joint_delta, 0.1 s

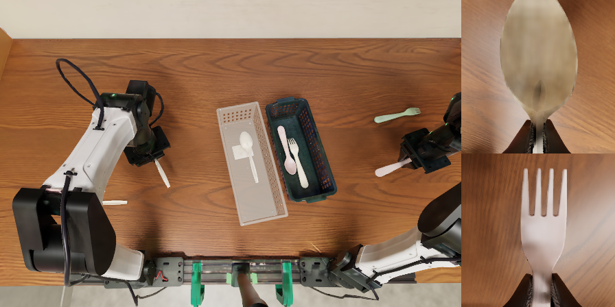R joints -33 106 83 -69 0 36, 276 -436 96, -6 2 -100, -94 -35 4, 13. L joints -5 97 73 -68 -1 -33, 289 234 91, -7 2 -100, 49 -87 -5, 9. Camera 64 32 786, 33 0 -95, 0 -100 0

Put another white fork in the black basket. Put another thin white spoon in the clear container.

R562448510468485423487 L436472552458516492491
